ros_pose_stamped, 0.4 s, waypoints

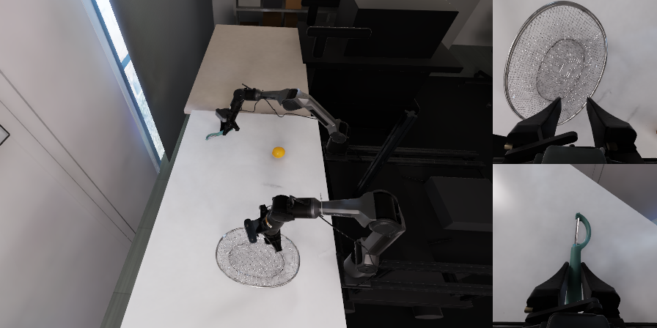R 579 -349 43, 41 34 -85, 66 -75 2, 21. L 334 249 138, 14 -3 -99, 38 -92 9, 45. Camera 371 617 1001, 5 -62 -78, -100 -9 0
right_pose: {position: {x: 0.5789, y: -0.3486, z: 0.0433}, orientation: {x: -0.899, y: -0.341, z: -0.259, w: 0.088}}
right_gripper: {position: 0.0208}
left_pose: {position: {x: 0.3340, y: 0.2494, z: 0.1380}, orientation: {x: 0.978, y: 0.196, z: 0.067, w: 0.031}}
left_gripper: {position: 0.0451}

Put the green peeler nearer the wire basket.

right_pose: {position: {x: 0.5119, y: -0.2272, z: 0.0527}, orientation: {x: -0.916, y: -0.296, z: -0.263, w: 0.071}}
right_gripper: {position: 0.0000}
left_pose: {position: {x: 0.3338, y: 0.2494, z: 0.1378}, orientation: {x: 0.978, y: 0.196, z: 0.067, w: 0.031}}
left_gripper: {position: 0.0459}
